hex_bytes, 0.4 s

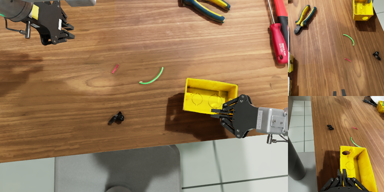R 205 778 98, -82 55 17, 12 -13 98, 2. L -106 730 257, 45 89 0, -3 1 -100, 11. Camera 845, 6 98 17, 100 -7 0

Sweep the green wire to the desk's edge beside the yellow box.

88C5818668FB826754FFF8FB84F92072B6BC9F5DA7
